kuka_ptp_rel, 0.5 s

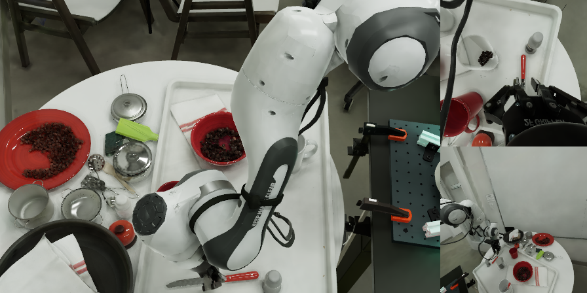R joints 2 59 21 -99 -24 132 21, 495 210 72, -32 -10 -94, -27 96 -1, 34. Camera 441 567 1132, 8 -53 -84, -99 -14 0

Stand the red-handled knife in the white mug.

PTP_REL {A1 0.44, A2 -0.26, A3 -0.52, A4 -0.20, A5 0.73, A6 0.30, A7 -0.41}
GRIP(34.1)
